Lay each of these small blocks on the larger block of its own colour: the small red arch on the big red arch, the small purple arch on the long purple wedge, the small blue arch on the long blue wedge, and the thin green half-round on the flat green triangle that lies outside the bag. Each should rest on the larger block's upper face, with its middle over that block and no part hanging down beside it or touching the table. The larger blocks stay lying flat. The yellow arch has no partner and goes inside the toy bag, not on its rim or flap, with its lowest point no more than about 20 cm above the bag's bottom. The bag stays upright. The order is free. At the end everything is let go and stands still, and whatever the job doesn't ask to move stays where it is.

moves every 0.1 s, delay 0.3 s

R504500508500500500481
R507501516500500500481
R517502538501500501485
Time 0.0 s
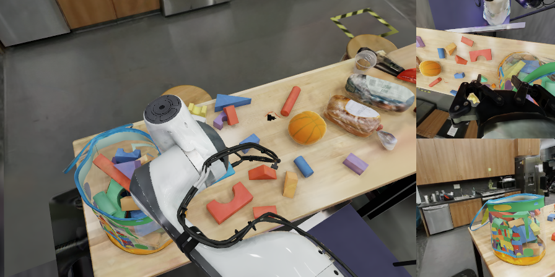C558 R492688340514599505412515455084e552627239

R525503557501500501495
R532505575501501502500
R534507584501501503500
R532512590502501503500
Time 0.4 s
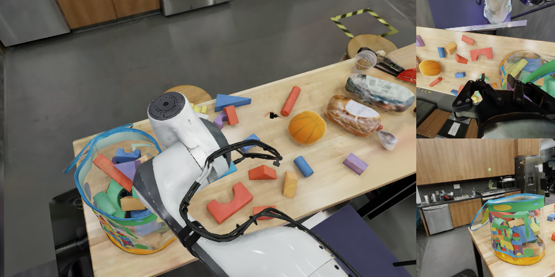C558 R495689346513599507411514456065e551625242

R530516591502501503500
R526523591502501503500
R523528590502502503500
R522533589502502504500
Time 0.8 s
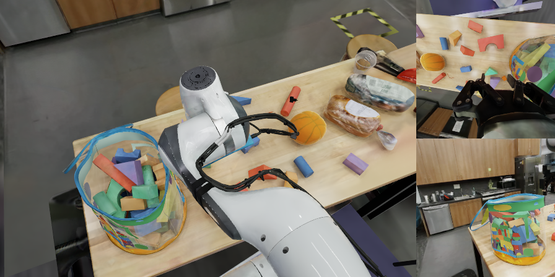C558 R505693370507599509409511459065e546620254

R522536589503502504500
R522538588502501505500
R523538587502501505500
R525539586502501505500
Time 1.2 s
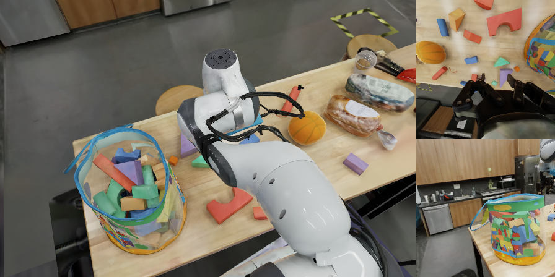C558 R511703394503599512408508462065e540616272

R526540585502501505500
R522539576502501504500
R519537568502500503500
R511530549
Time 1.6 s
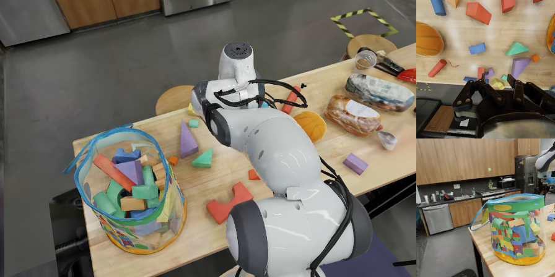C558 R519715416498599515406503465065e533617292

R505524534
R502513521
R500503513
R501497509
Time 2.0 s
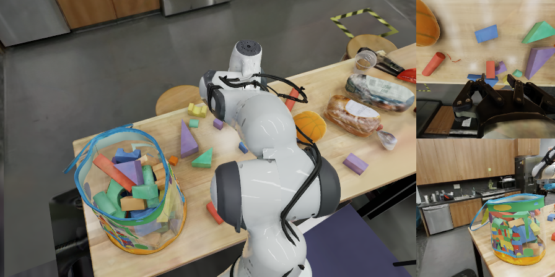C558 R523727430496599515406502466065e528621307

R501494508
R501495507
R501496506
R501497505
